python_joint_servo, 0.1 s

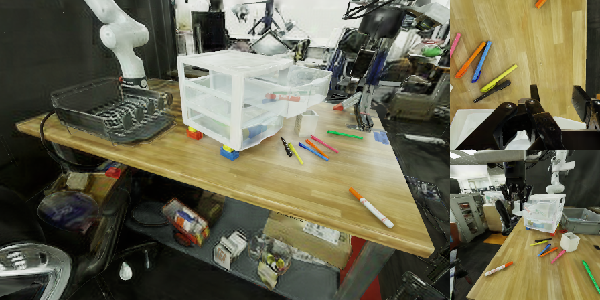R joints 4 -3 -7 -133 9 132 -40, 513 -1 290, 3 12 -99, -50 86 9, 37. Camera 180 530 445, 74 -39 -54, -46 -89 1
arm.servo_j([0.069, -0.056, -0.114, -2.319, 0.163, 2.306, -0.703])
arm.gripper.move(0.037)

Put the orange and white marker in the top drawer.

arm.servo_j([0.065, -0.116, -0.106, -2.469, 0.109, 2.396, -0.539])
